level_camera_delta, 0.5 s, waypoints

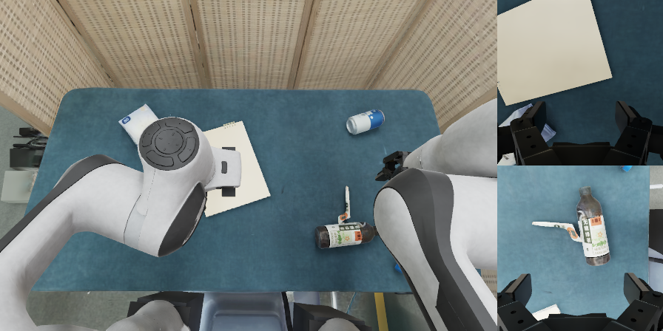R 282 539 137, 0 100 1, -9 1 -100, 85. L -104 605 192, -4 99 16, 1 16 -99, 65. Camera 846, 1 93 37, 100 -1 0

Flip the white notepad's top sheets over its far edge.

L601580503520485501474
